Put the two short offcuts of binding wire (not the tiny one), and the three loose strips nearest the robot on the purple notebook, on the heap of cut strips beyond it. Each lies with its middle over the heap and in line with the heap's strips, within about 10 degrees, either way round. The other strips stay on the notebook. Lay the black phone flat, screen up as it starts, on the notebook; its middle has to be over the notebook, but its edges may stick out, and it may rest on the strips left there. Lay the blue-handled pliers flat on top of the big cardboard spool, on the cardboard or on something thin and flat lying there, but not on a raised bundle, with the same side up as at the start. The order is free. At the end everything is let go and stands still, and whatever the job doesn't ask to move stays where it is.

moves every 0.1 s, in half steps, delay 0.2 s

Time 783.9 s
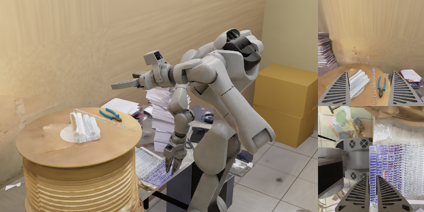C526 R514808697482598512420479556021e549683749 L464656633423532554557498582119e591670561

R494500499
hold
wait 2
R497510502503502500500
R493522505
R498522501
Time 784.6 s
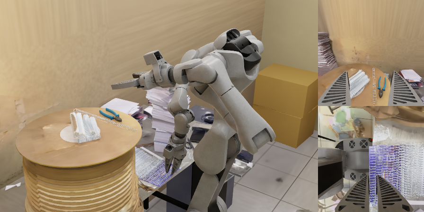C526 R512808697481597513420477556021e549684749 L464656633423532554557498582119e591670561

R502516499
R505510497
R506506498
R506504498
R506502498
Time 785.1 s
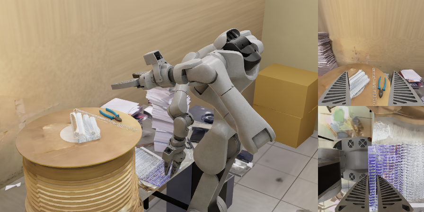C526 R512812697481597513420477556021e550685747 L464656633423532554557498582119e591670561

R506502498499500498495
R504504499499500498495
R506504498499502498494
R506502498499502498495
R506500498499500498495
R506488498499500498507
